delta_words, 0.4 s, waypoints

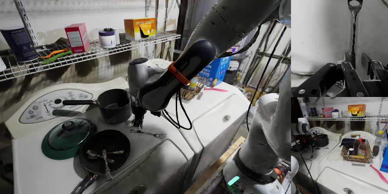R -14 528 478, 2 100 -1, -19 0 -98, 26. Camera 557, 1 58 81, 100 -3 0

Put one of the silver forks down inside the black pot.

R left 3 down 19 away 1 tipleft 1 open 1
